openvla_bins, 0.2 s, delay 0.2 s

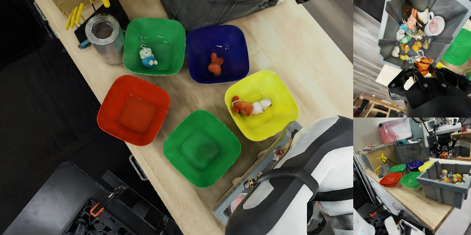R 324 131 617, -1 18 98, -93 -36 6, 40. Camera 863, 0 -19 -98

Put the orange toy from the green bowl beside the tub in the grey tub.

129 133 149 128 127 125 1
